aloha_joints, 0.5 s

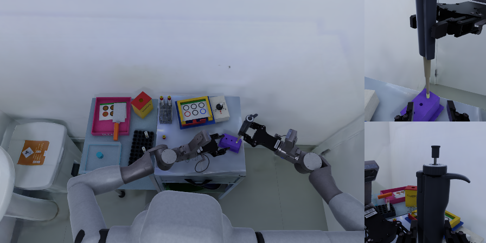R joints 47 89 -80 -101 80 -37 44, 408 -236 213, 49 87 3, 87 -49 1, 38. L joints -42 28 75 -105 -47 16 1, 384 -169 115, 33 -91 -27, -94 -35 1, 49. Camera 30 -1 1134, 40 1 -92, 2 -100 0
[-0.737, 0.492, 1.315, -1.831, -0.818, 0.279, 0.019, 0.70, 0.814, 1.554, -1.392, -1.763, 1.396, -0.638, 0.768, 0.54]

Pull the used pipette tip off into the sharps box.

[-0.737, 0.492, 1.315, -1.831, -0.818, 0.279, 0.019, 0.72, 0.865, 1.625, -1.343, -1.834, 1.438, -0.539, 0.782, 0.00]
